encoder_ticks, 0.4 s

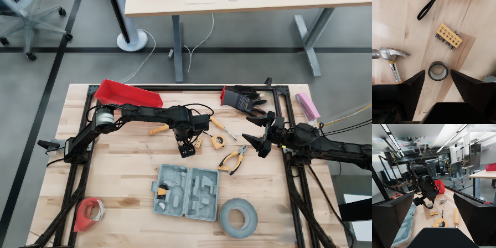R joints -7 2 0 4 11 14, 65 -228 209, 32 95 5, 92 -30 -25, 80. L joints 11 134 107 -63 -1 -9, 78 19 27, 1 0 -100, -95 -32 -1, 57. Camera -309 -19 1014, 43 2 -90, 1 -100 -2
1966,2066,2053,2088,2172,2208,80,2169,3570,3264,1336,2041,1948,57

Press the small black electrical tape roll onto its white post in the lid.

1966,2066,2053,2088,2172,2208,80,2169,3573,3257,1346,2041,1954,30
